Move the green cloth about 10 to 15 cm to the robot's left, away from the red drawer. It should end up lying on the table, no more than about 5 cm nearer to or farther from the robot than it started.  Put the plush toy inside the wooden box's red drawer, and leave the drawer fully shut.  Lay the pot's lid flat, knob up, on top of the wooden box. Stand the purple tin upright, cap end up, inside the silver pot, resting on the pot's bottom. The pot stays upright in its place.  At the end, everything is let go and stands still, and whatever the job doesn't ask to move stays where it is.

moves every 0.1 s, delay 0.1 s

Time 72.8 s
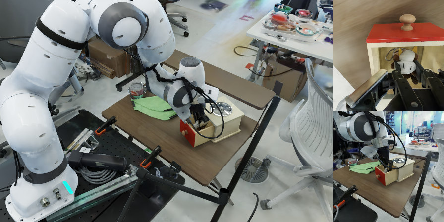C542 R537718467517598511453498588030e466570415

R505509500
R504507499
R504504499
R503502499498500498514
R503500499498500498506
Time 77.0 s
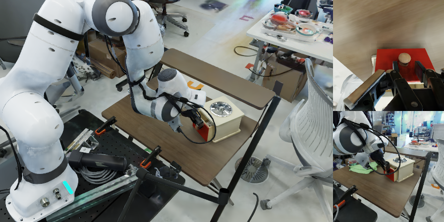C542 R537717467538590521452500588035e460572426

R514505506
R512505505
R512504505
R512504505
R512503505
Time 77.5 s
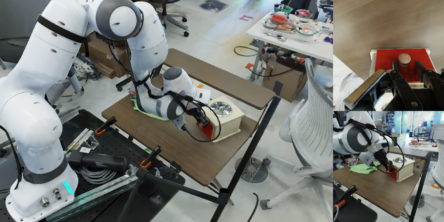C542 R541717469538590521453500588035e462573426

R510503503
R507503502
R505503501
R504503500
R503503500
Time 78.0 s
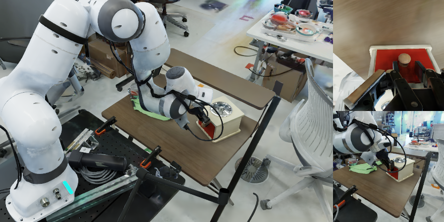C542 R543717470538590521453500588035e463574425

R503503499
R502502499
R502502499
hold
hold
